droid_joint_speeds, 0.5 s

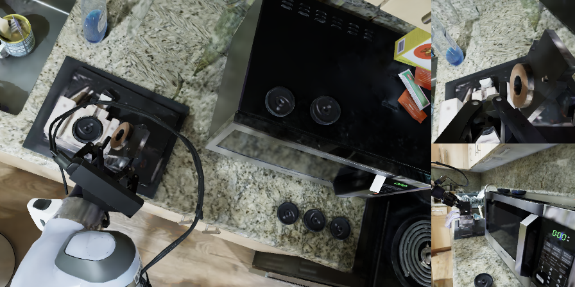R joints 26 5 2 -126 -86 137 -41, 618 202 190, 77 -35 -54, -54 -80 -27, 57. Camera 452 208 1006, 21 -25 -95, -5 -97 24

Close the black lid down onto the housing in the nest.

[0.01, 0.23, 0.07, 0.30, 0.10, -0.08, -1.62, 0.35]
